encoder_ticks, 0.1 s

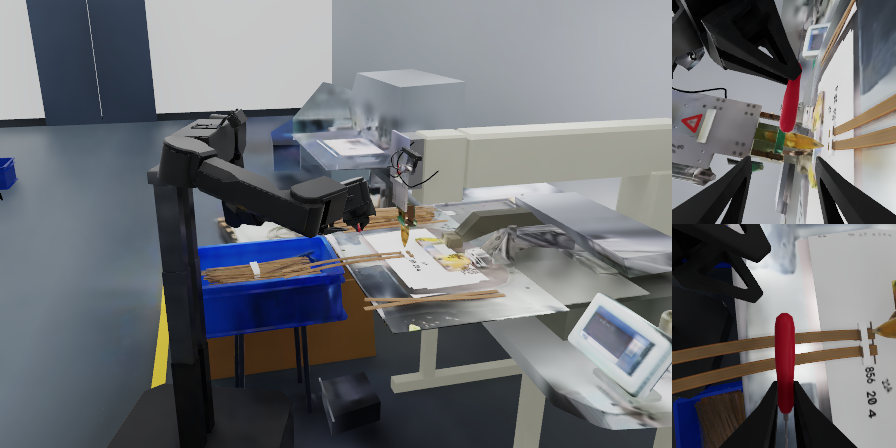R joints -75 18 85 -80 -60 42 48, 453 54 122, 3 51 -86, 95 25 18, 12. L joints -4 -28 -22 114 -57 -3 -7, 403 139 110, 91 -40 6, -1 -18 -98, 50. Camera 559 -1705 776, -9 93 -34, 99 10 0
1194,2256,3013,1142,1367,2530,2596,12,1998,1734,1793,3349,1398,2009,1966,50

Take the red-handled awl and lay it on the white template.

1194,2257,3012,1137,1363,2530,2597,0,2023,1692,1756,3362,1317,2004,1990,44
